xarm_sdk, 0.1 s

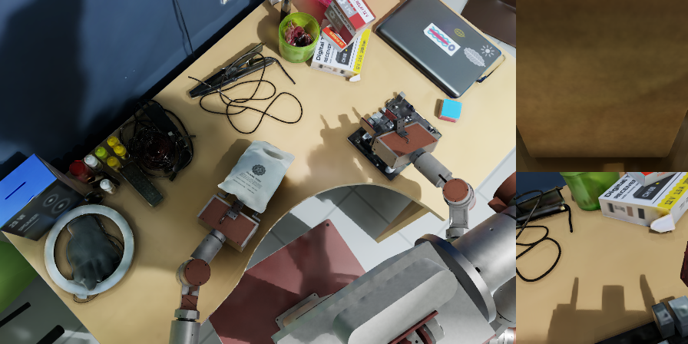R 397 -416 151, 94 2 -34, -9 -95 -31, 84. L 429 -24 32, 39 -89 -23, -91 -40 0, 84. Camera 127 151 1406, 24 -16 -96, -53 -85 1
right.set_servo_cartesian([397.1, -415.6, 151.0, -137.8, -62.5, -44.4])
right.set_gripper_position(850)
left.set_servo_cartesian([428.6, -24.2, 32.1, 179.5, -76.9, -65.6])
left.set_gripper_position(850)

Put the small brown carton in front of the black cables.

left.set_servo_cartesian([429.2, -24.2, 32.0, 179.5, -76.9, -65.6])
left.set_gripper_position(455)
